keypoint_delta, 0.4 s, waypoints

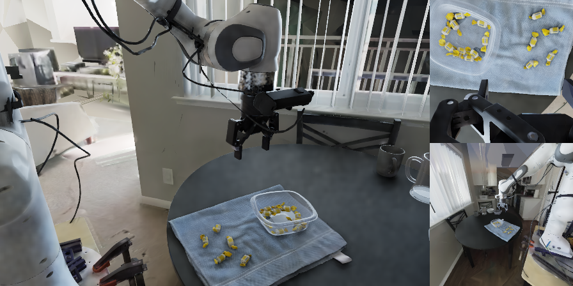R 95 335 661, -1 100 0, -83 0 -56, 85. Camera 602, 0 42 91, 100 0 0

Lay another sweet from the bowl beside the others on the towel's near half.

R501502501506500501498500495
